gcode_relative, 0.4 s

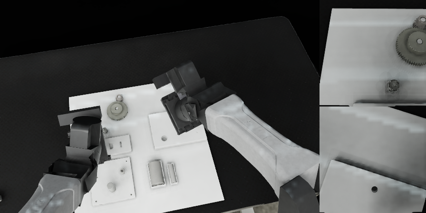R 421 -128 62, 40 12 -91, 28 -96 0, 27. L 419 114 31, 67 -2 -75, -3 -100 0, 7. Camera 145 -1 763, 44 -10 -89, -22 -98 0

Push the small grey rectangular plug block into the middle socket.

T1 G91 G1 X0.0 Y0.0 Z0.0 A0.0 B0.0 C0.0 S27.0
T2 G91 G1 X0.3 Y-1.2 Z0.2 A-0.5 B0.4 C-0.4 S31.2
